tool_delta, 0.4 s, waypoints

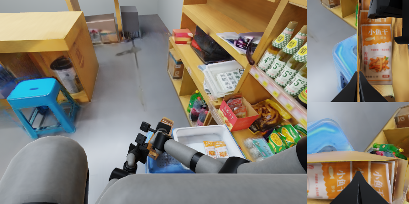R 40 704 469, 2 72 70, 38 -65 66, 0. L -37 733 398, 47 45 76, 85 1 -53, 2. Base. Camera 805, 0 72 70, 100 0 0

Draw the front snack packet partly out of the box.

R494495508500500500500 L500500500500500500498
